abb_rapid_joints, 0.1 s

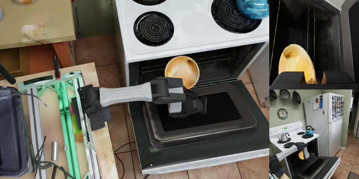R joints -14 175 90 38 -51 32, 470 37 -240, 60 66 -45, -6 -53 -85, 7. Camera 53 -413 1173, 12 34 -93, 95 -32 0
MoveAbsJ [-13.8,174.7,89.8,38.3,-51.4,32.2], vmax, fine, tool0;
g_MoveTo 6.8;

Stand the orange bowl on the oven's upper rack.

MoveAbsJ [-4.8,179.8,96.8,42.9,-43.5,44.8], vmax, fine, tool0;
g_MoveTo 0.0;
